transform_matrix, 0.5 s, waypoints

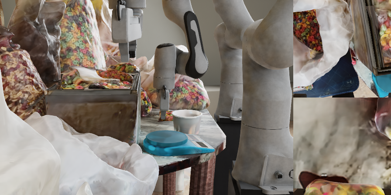R 291 -247 22, 4 0 -100, 13 -99 0, 68. L 332 310 312, -2 -1 -100, -1 -100 1, 78. Camera 184 1150 386, 12 -97 -21, -99 -12 0
right matrix: 0.991 0.130 0.036 0.291 0.130 -0.992 0.001 -0.247 0.035 0.004 -0.999 0.022; gripper: 0.068
left matrix: 1.000 -0.012 -0.019 0.332 -0.012 -1.000 -0.010 0.310 -0.019 0.011 -1.000 0.312; gripper: 0.078

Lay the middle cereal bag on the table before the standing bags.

right matrix: 0.991 0.129 0.038 0.291 0.129 -0.992 0.004 -0.247 0.038 0.001 -0.999 0.024; gripper: 0.078
